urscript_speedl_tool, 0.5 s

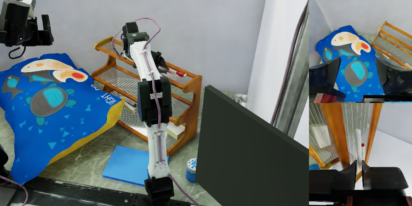R 35 719 1138, 43 70 57, 40 -72 57, 10. L -410 574 1117, 10 30 95, 99 -5 -9, 88. Camera 1030, 0 61 79, 100 0 0

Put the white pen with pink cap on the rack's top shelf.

speedl(in_tool([-0.001, -0.001, 0.001, 0.00, 0.00, 0.00]), a=5) # right
rq_move(255) # right
speedl(in_tool([0.000, 0.000, 0.000, 0.00, 0.00, 0.00]), a=5) # left
rq_move(0) # left
